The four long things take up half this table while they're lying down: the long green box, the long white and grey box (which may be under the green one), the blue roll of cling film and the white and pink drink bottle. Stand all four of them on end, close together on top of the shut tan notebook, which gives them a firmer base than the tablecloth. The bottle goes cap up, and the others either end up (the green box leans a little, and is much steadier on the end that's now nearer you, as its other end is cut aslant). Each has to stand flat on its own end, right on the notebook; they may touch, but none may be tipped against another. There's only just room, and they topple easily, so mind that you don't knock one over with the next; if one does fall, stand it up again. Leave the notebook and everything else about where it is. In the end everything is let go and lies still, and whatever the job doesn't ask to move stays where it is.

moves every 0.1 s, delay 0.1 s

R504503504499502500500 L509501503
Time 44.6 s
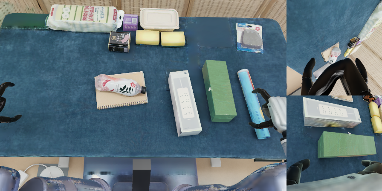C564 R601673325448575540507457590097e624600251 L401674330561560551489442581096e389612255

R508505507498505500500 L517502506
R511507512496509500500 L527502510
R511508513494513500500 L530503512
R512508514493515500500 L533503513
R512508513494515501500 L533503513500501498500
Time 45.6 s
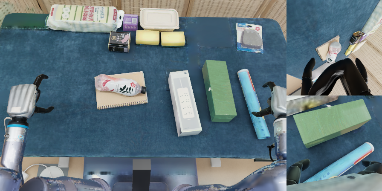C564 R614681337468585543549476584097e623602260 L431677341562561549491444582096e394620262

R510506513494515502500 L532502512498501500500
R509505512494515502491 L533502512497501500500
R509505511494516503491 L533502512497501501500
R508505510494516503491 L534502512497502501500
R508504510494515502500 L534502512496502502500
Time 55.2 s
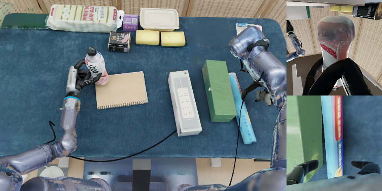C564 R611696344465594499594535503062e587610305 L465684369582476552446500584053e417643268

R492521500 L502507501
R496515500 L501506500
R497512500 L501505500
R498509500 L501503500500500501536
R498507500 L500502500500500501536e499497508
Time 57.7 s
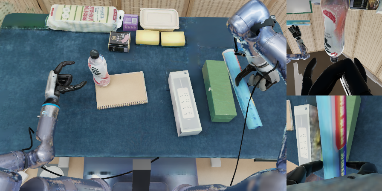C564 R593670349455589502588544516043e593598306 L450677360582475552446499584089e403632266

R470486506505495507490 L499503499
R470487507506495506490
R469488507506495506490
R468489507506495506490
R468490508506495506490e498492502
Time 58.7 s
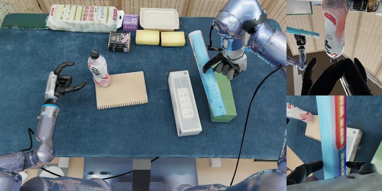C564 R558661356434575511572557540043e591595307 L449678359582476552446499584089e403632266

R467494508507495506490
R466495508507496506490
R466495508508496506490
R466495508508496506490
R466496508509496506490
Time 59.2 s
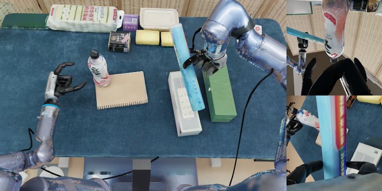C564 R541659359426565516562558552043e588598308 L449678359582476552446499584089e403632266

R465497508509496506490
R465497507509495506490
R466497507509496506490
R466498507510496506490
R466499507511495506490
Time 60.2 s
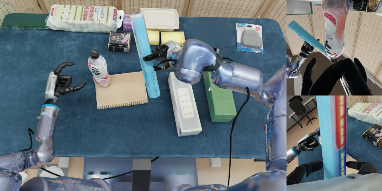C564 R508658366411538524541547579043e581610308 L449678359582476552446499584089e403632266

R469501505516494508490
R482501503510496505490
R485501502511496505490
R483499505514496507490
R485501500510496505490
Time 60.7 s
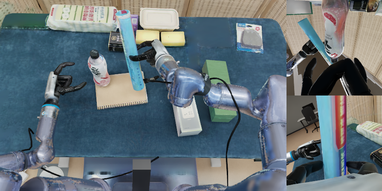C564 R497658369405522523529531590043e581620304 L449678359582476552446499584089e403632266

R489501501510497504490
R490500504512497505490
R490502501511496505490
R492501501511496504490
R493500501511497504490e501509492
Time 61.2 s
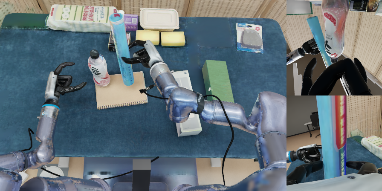C564 R492659370402508521522515596043e581629298 L449678359582476552446499584089e403632266

R493501501511497504490e500507494
R495501500508497502490
R496502500508497502490
R495501501509497503490
R496503500507498501490e497503499
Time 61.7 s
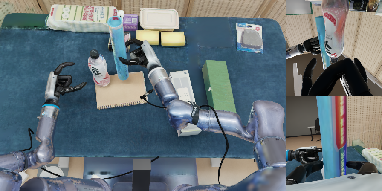C564 R489660370401500517517503598043e581633295 L449678359582476552446499584089e403632266

R498501499503499500490e498498503
hold
R501497501
R500497501
R500497501
hold
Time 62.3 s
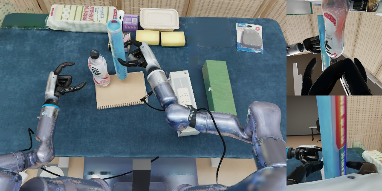C564 R489660370401500516516501599043e579633295 L449678359582476552446500584089e403632266

hold
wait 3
R495503502501500501490
R490506504
R489517502500500502490
R491524501
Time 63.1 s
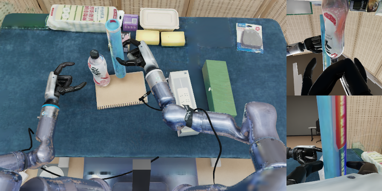C564 R486662372401496517517500599043e576634295 L449678359582476552446500584089e403632266

R494526500e484501504
R495522499e486496507
R498516500
R500514500
R498510498
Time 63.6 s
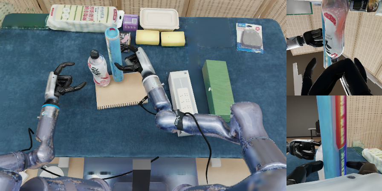C564 R485672372402496517517500599043e571635296 L449678359582476552446500584089e403632266

R498509498e493496505
R499507499e493494507
R500508499
R501508499500500499528 L504501492
R502508499500500499528 L509503483
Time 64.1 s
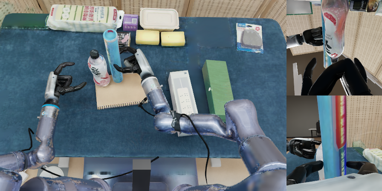C564 R484673372401495516516499599051e568634297 L450678357582476552446499584089e403633264

R502507499499500499518e496495506 L515505475501502503500
R500504499499500500506e496493507 L517505471502504505500
R507503499 L520504471504507509500
R514503498 L522504473505509512500
R524501498 L525504476506511513500
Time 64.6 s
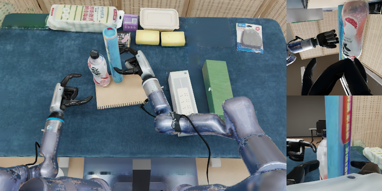C564 R488674371401496516516500599060e572632298 L460681344590487542457487589089e404635261

R529499497 L527504478506511514500
R534498498 L531503481505512514500
R535497498e527484503 L532502484505512513500
R537496499e527483503 L534501488505511512500
R537495499 L536501490505511512500
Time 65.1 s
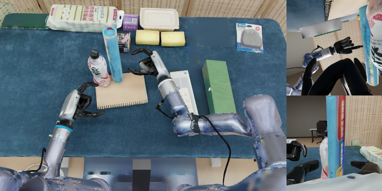C564 R502672370401495516516500599060e583628297 L473684336597506525478472593089e405636262

R537495499 L538500492505511511500
R536495499 L537501494505511511500
R536496499 L538500496505511510500
R536495499 L538500497505511510500
R536495499 L538499500504511510500
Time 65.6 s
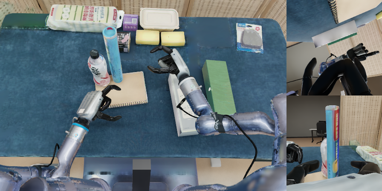C564 R519668369401495516516499599060e596621295 L490685333596526508503462592089e409637268

R536495499 L538499502504511511500
R537495499 L538499504505511511500
R537495499 L538499504504511510500
R536495499 L537498505504511510500
R536495499 L537498506504511510500
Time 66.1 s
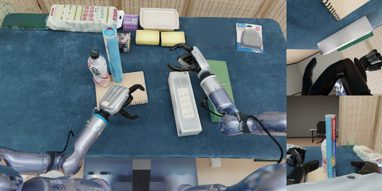C564 R536664369401495516516499599060e606613291 L508686334589546493529458586089e414637278

R536495499499500499505 L537498508505511511500
R537495500499500499505 L538498508505512511500e519492533
R537494500500500499511 L538498508505513511500e521488536
R537493500500500498510 L536499509505513513500
R537493499500501498514 L533498510506513513500
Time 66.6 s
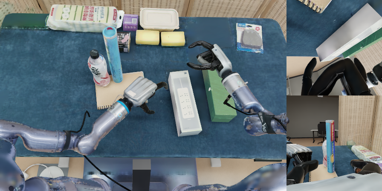C564 R553659368401495515515499599067e612605286 L526687339573565481555460574089e423633293

R537492500500501499511 L532498510505513513500
R536492500499501500514 L529499510506513513500
R536490500500501499511 L527498509506514513500
R534489499500501499514 L522499508506513513500e525472527
R531490499500501499510 L519497507505511511500
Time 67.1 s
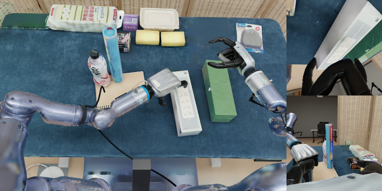C564 R569654368401495516516500599085e616598283 L539687343551582474578469555089e434624306

R523492500500500499507 L513498504504509508500
R518493500500500499506 L511499503504509508500
R515492500500500499505 L509499504504509508500
R514492501 L509498503504508507500
R511494501 L507499503503505505500
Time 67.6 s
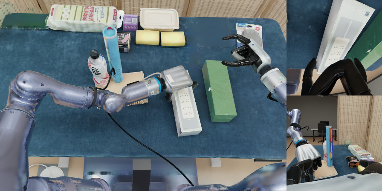C564 R578650368401497515516499599089e617594281 L544687346533591474589479540089e443614313

R506497501 L507499502504507507500
R503499500 L507500503505509509500
R502499500 L507499503505509508500
R502499501 L507499502505511510500
R502499501 L507499502507513512500
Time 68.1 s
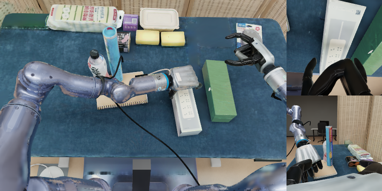C564 R579650367401497515515499599089e617594281 L546688347514596477597491524090e449610315

R502499501 L506499502507512511500
R502499501 L504500500506511510500
R501499501 L503500499503506506500
L502499499
L501500500e499503499
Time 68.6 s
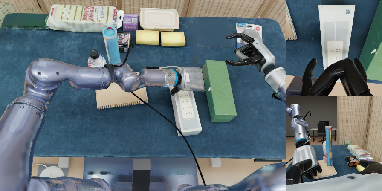C564 R579650368401497516516499599089e617593281 L548688347501598482599501512090e453609315

hold
hold
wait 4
L501506499500501499500
L501513499
L499522497
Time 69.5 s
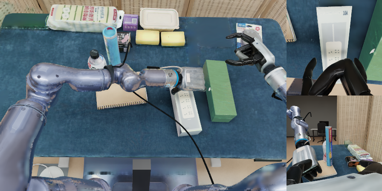C564 R579650368401497516516500599089e617593282 L548691348501599484599501511090e452616312

L500525497
L500523496
L500519496
L501514498
L501512497
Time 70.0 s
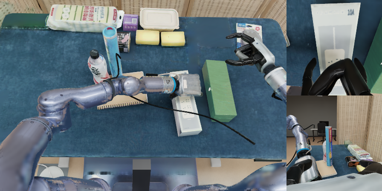C564 R579650368401497516516500599090e617593282 L548700348501599484599501511090e453628305

L501509497499500499491
L500507498499500499491
L500504499499499499460e501498501
L500502499499500500461e500495504
L500500500499500500481
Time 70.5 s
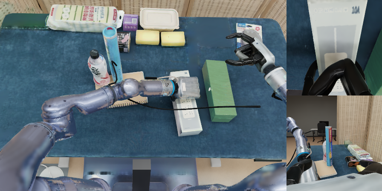C564 R579650368401497516516500599090e617593282 L548702348502599483599500511069e455631303

L501501499500500500481
L500496499500500500481
L500491499
L499484500502500500490
L498480501504500500490
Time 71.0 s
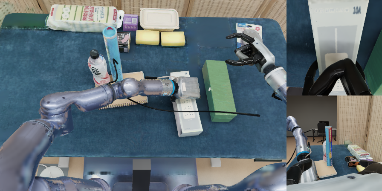C564 R579650368401497516516500599090e617593282 L548700346502598482599500512069e454624307

L491477496509501502490
L484475493514501502490
L476474492518501503490
L472475496517498502490
L474476494515497501490e497476504
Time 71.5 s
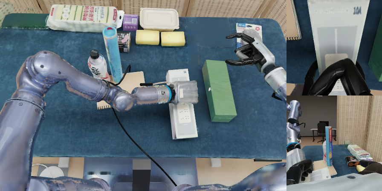C564 R579650368401497516516500599090e617593282 L538688340498600506600502509070e453601317

L475478492514498501490
L473479492513498501490
L472480493513499501490
L471481494513499501490
L470482494514499501490
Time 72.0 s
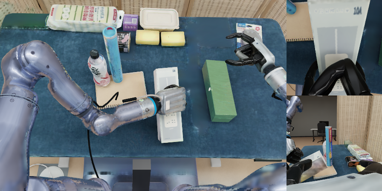C564 R579650368401497516516500599090e617593282 L526680335494596527599503510070e450596318

L469483495514499500490
L469484496514499500490
L469486497514499500490
L469486497514499500490
L467488498515499500490
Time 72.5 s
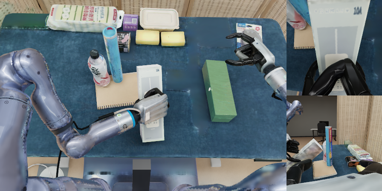C564 R579650368401497516516500599090e617593282 L509674332492586550599503511070e443602316

L467488499515499500490
L467490502516499501490
L467491504517500501490
L467493506518500500490
L467494507519499500490
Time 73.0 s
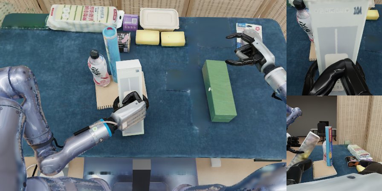C564 R579650368401497516516500599090e617593282 L492670334490567573599502512070e434612312

L469495508519499501490
L471497509519499501490
L474499511519499501490
L479500510518499501490
L488500505512500500490
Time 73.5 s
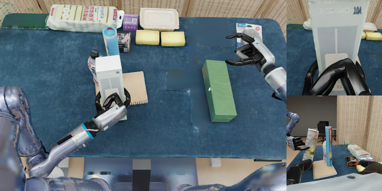C564 R579650368401497516516500599090e617593282 L478670339487539591599502514070e428622305

L491500505510500500490
L491500506511500500490
L490501507511499500490
L494500504508500500490e493511487
L496500503506500500490e492507489
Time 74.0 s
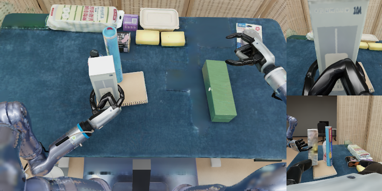C564 R579650368401497516516500599090e617593282 L474671342487522597599500514070e426629299

L496501505505500500490
L496501506504499499490
L496501505504499499490
L496501504504499500490
L497499503
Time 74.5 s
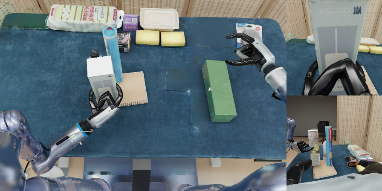C564 R579650368401497516516500599090e617593282 L473673344486516598599500514070e425632295

L499498501
L499497501
L499497501
L499497501
L499497501
L499498501
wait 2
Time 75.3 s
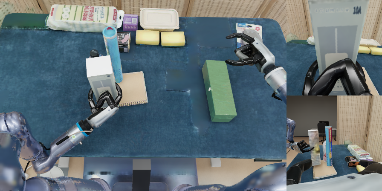C564 R579650368401497516516500599090e617593281 L473672345486516598599500515070e426633295

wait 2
R502506497498503499500 L500500505
R503513494496505497500 L499501511499501500490
R503518492492509494500 L499503511
R503519492490512492500 L499505509
R503517491489513493500 L500507504
R504518491489513493500 L500507501
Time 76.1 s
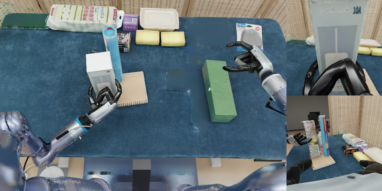C564 R581660363407515532534509594090e618587280 L472674349487516598599499514070e426633295

R504517492489514493500 L500506500
R502517492488514494500 L500505500
R502516491488514494500 L500504500499499500531
R502516491489513493500 L500503500499500500531
R502514493489513493500 L500502500499500500519e494500497
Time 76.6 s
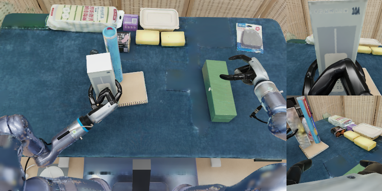C564 R583668359420537548557520580090e613582286 L472674349486516598599499514088e426635293

R501514493489513493500 L500504499499500501505e494500496
R500513493488513493500 L500505493
R499513493488513493500 L502504487
R499510495488513493500 L504503481
R497509496488512493500 L504503478
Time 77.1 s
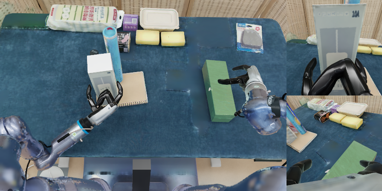C564 R584675356437556554575525561090e603579297 L473675345485516598599499515089e424635292

R498507497488512493500 L498499476
R498507497488512493500 L493495475
R498505499489511494500 L488491479
R497504500491509495500 L487491484e481492494
R497502500493508497500 L488491489e481492494
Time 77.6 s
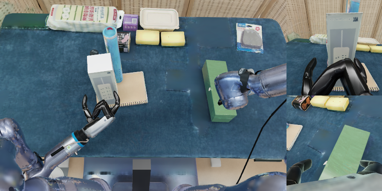C564 R585678355457574551589525539090e589577306 L468671334486516598599499514089e420633290

R497502499496505498500 L492495493
R498502499496505498500 L495496494
R499503498494505497500 L496495493
R498502500495505498500 L497495493
R498502500495504498500 L498496494
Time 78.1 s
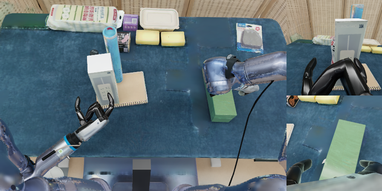C564 R585678355464580548593524529090e583578309 L465668332486516598599499515089e416631290

R499502500495504498500 L498497494
R498501500497503499500 L499498495
R498502499493505497500 L500500497e492498494
R499503499488509495500 L501501498e492498494
R497503501487511494500
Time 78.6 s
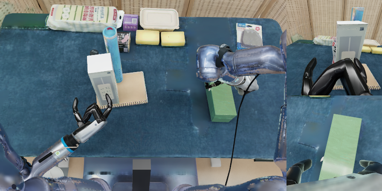C564 R585679354473588540596521518090e576582312 L465666331486516598599499515089e414630289

R497503500487511494500
R496503499489510495500
R497503499491508496500
R497503499495505498500
R498502500
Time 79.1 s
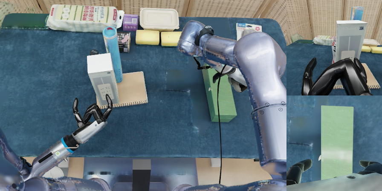C564 R585680355486595526599514500090e564591314 L465667330486517598599500514089e413630288

hold
hold
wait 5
R499508499
R499515499500499500500
R499523500
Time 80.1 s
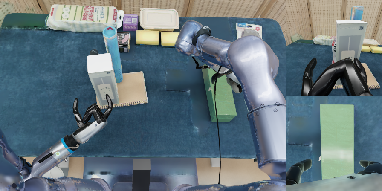C564 R584683354486596526599515500090e561595314 L465667330486517598599500514089e413630288

R501526501
R502524500
R502520500
R502514501
R501512500
